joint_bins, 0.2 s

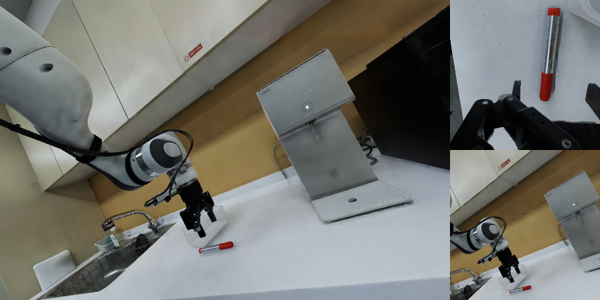R joints -9 5 17 -129 -2 135 100, 527 71 84, 0 0 -100, 100 -3 0, 75. Camera 137 -256 274, 93 36 3, 34 -83 -45

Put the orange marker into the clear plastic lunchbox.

129 130 128 128 127 130 130 201
